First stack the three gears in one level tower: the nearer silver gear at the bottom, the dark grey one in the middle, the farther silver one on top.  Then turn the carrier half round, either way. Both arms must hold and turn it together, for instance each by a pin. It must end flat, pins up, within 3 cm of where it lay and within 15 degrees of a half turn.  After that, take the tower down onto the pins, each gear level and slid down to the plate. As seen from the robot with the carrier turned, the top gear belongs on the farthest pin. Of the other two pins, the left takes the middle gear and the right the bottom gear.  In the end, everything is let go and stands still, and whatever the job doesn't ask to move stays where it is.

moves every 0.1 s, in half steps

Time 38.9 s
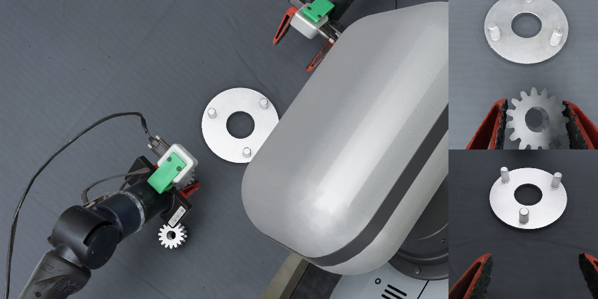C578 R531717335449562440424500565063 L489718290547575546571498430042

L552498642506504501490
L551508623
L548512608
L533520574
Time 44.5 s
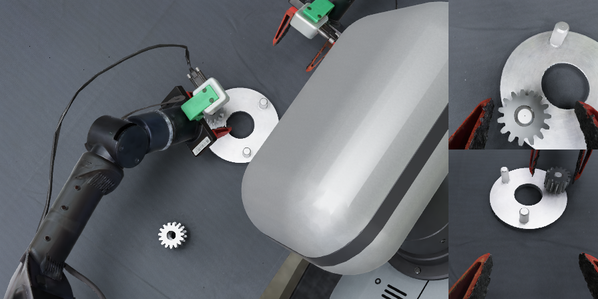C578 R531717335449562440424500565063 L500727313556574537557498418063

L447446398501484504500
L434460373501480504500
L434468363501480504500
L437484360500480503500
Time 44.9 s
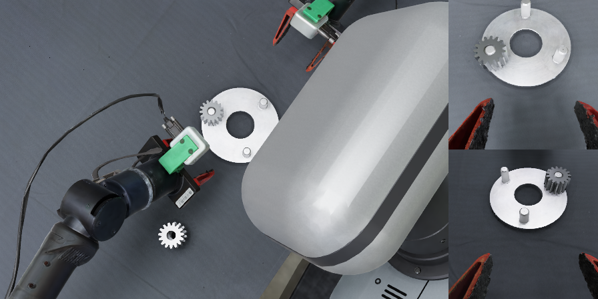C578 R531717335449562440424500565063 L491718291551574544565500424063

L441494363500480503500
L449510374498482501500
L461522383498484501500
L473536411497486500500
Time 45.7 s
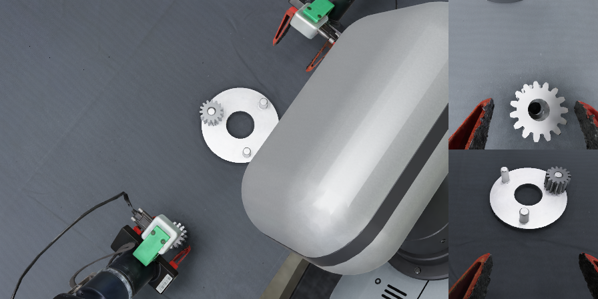C578 R531717335449562440424500565063 L482727262544575550575500434063

L500510497
hold
hold
hold
hold
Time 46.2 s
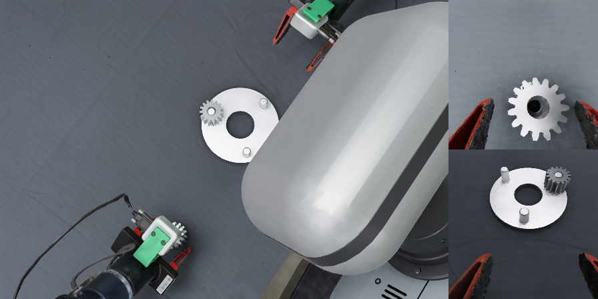C578 R531717335449562440424500565063 L482728262544575550575500434063

hold
L505500504
L507500507
L509500506
L506500501
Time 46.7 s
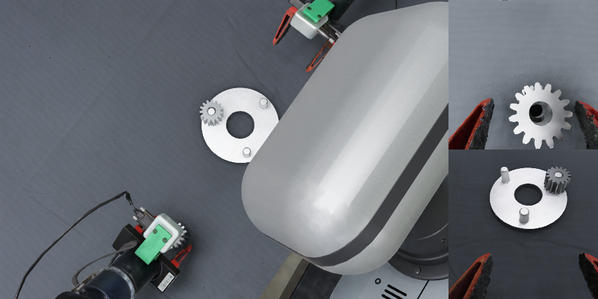C578 R531717335449562440424500565063 L482728263543575550576501434063

hold
hold
hold
L502498499500502500460
L502498499500502500460
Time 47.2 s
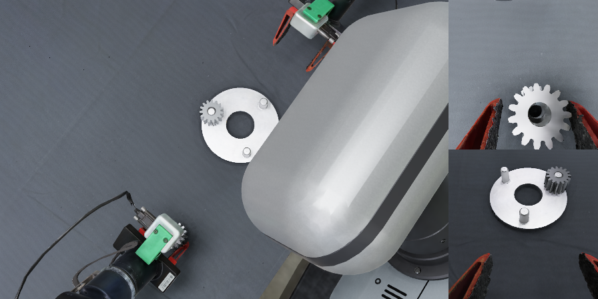C578 R531717335449562440424500565063 L482728263543575550575501434046

L500498500500500500460
L500498500500500500460
L500500500500500500460
L500500500500500500460
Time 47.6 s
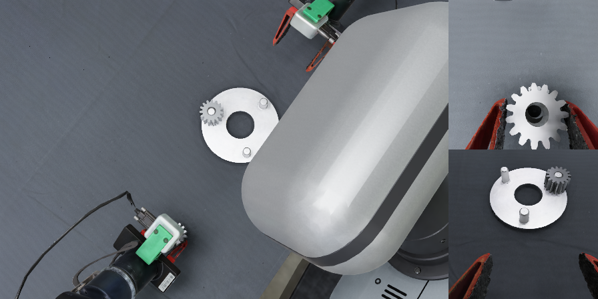C578 R531717335449562440424500565063 L483728263544575550575501434042

L513480515
L526460530
L559452569
L578454599504502502490
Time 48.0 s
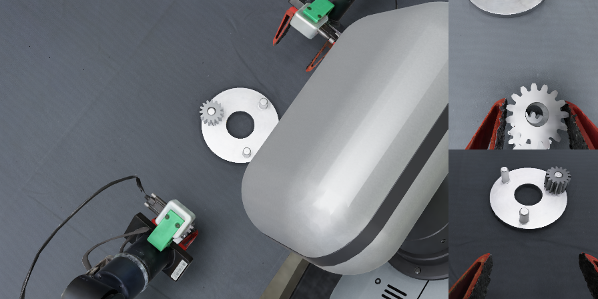C578 R531717335449562440424500565063 L489724269542576549578498437042

L601462617507506500490
L610468623507508500490
L605486612507508500490
L597496605507508500490
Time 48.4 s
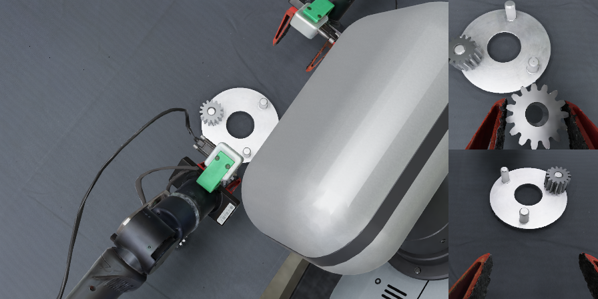C578 R531717335449562440424500565063 L506720290542576550577500436042

L568514572503504498490
L550520546503504498490
L525516521
L511506509
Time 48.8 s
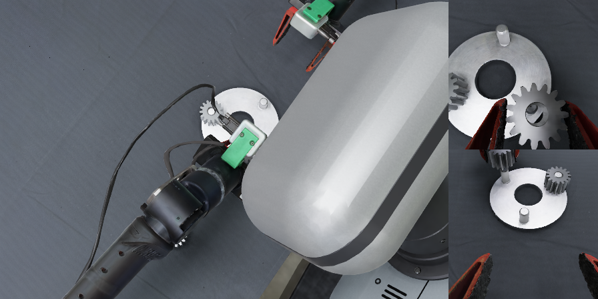C578 R531717335449562440424500565063 L513724297543575550576499435042

L503498505
L501498504
L501498504
L501498504
L501498504
L501498504
L502498503
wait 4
L500504503500504500490
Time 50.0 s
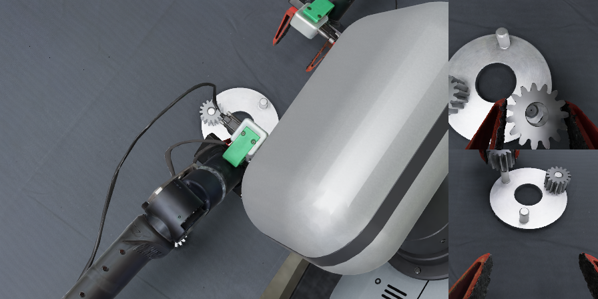C578 R531717335449562440424500565063 L514724298543575550576500435042

L498508504500506500490
L498510504499506498490
L498510501499508498490
L500508500500506500490
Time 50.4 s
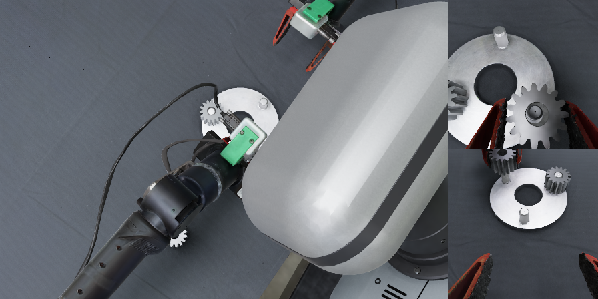C578 R531717335449562440424500565063 L513726299546575548572500431042

L500508500500506500490
L502508499499506498490
L502508499497504500490
L502510499497506500490
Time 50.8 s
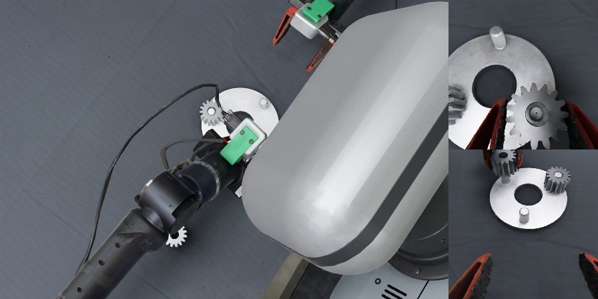C578 R531717335449562440424500565063 L514727299548575546569501428042

L500512497497510500490
L499508498
hold
hold
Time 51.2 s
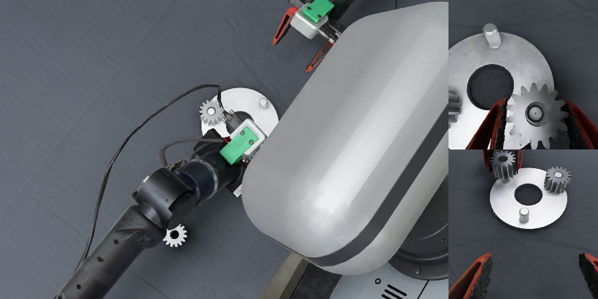C578 R531717335449562440424500565063 L514728299550575544567500425042

hold
L500508500
L500514500
L500520500
L502524499
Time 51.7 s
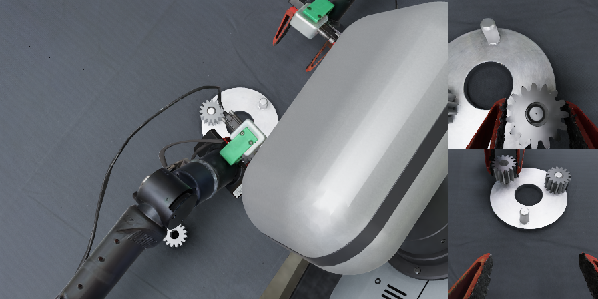C578 R531717335449562440424500565063 L514730299550575544566500425042

L502520499
L502514499
L502508499
L503504500
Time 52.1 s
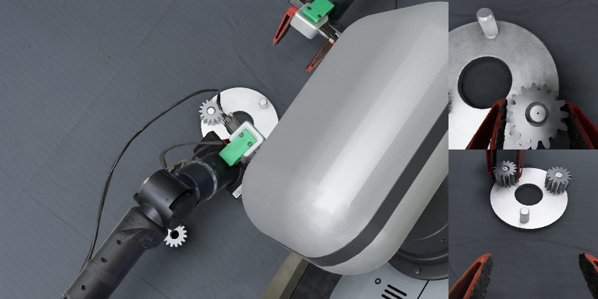C578 R531717335449562440424500565063 L514733299550575544567499425042

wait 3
L502502499500500500522
L502502499500500500522
L500502500500500500519
L498504497
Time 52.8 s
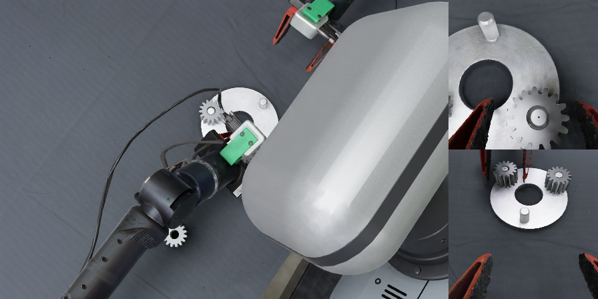C578 R531717335449562440424500565063 L514732299550575544566500425063

L499502496
hold
L496502498
L483486483
L470470465500498500500
L437468432501494502500
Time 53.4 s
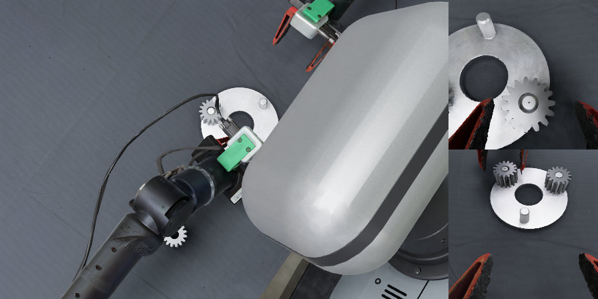C578 R531717335449562440424500565063 L512729295550574545566500425063

L413474410500492500500
L399492393497490502500
L395502391497488502500
L408510399496488501500
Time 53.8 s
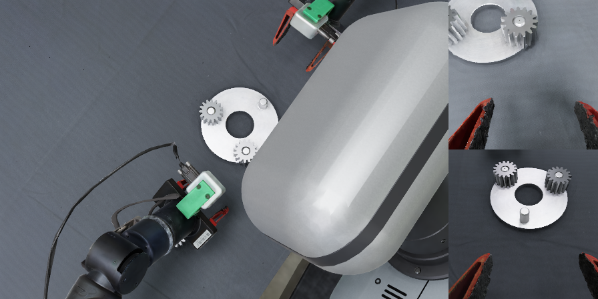C578 R531717335449562440424500565063 L496726277549574547568501427063

L416518410496488501500
L436526428497490500500
L448534441497490500500
L471538459497494500500
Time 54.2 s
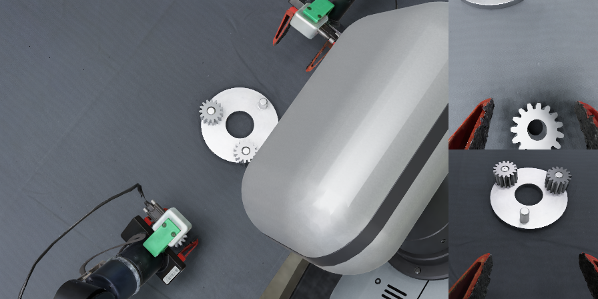C578 R531717335449562440424500565063 L485730265546574549571502430063

L487538478
L496522491
L502508496
hold
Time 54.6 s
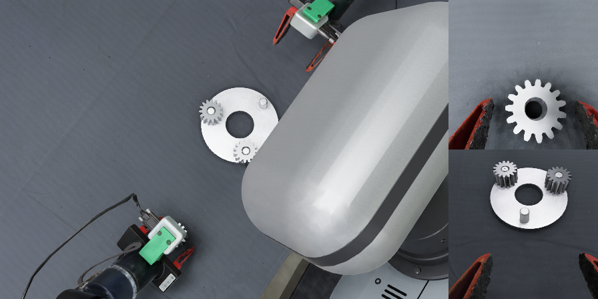C578 R531717335449562440424500565063 L483734263546575548572501431063

hold
L503500500499498498460
L503500500499498498460
L503500500500500500460
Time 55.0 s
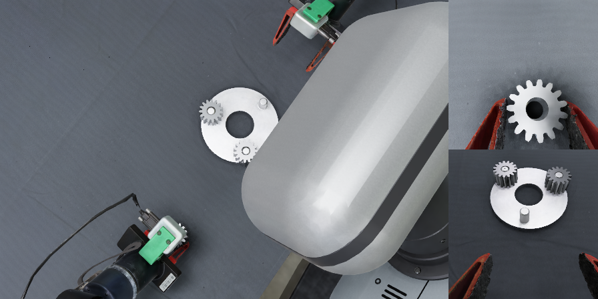C578 R531717335449562440424500565063 L483734263546575549572501431042

L500502500500500500460
L500502500500500500460
L503500500500500500460
L513484515
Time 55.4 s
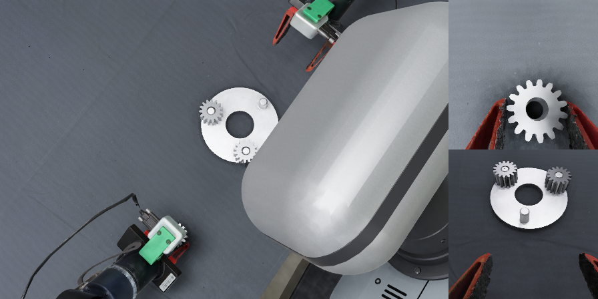C578 R531717335449562440424500565063 L483734263545575549573500432042

L519468530
L544454565
L556446595504504499490
L571446617507508500490
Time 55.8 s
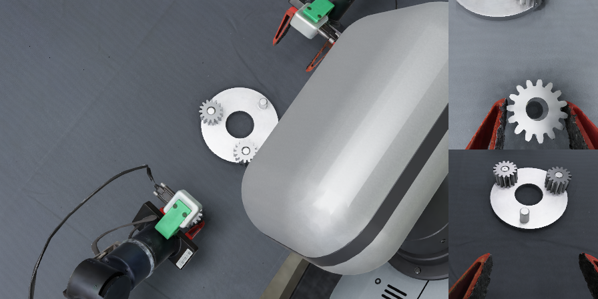C578 R531717335449562440424500565063 L491729274545576547574497433042

L578450623506510501490
L582456626506510501490
L583460627507508500490
L582468626506506501490
